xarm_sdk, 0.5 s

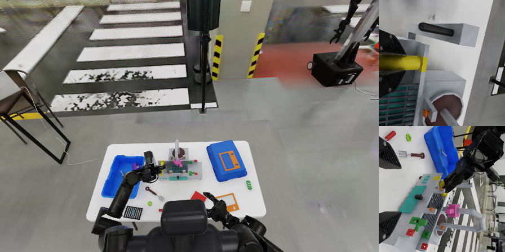R 276 -91 205, 70 62 -35, 67 -74 1, 64. L 535 159 117, 57 -20 -80, 2 -97 26, 24. Camera -77 -35 1304, 64 -1 -77, -5 -100 -2
right.set_servo_cartesian([276.5, -91.4, 205.0, 178.0, -69.2, 44.0])
right.set_gripper_position(521)
left.set_servo_cartesian([535.3, 158.7, 117.4, 162.2, -32.9, 11.1])
left.set_gripper_position(194)

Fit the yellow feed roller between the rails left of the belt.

right.set_servo_cartesian([276.5, -91.3, 205.0, 177.9, -69.2, 44.0])
right.set_gripper_position(514)
left.set_servo_cartesian([534.6, 159.1, 109.3, 159.4, -42.3, 13.0])
left.set_gripper_position(0)
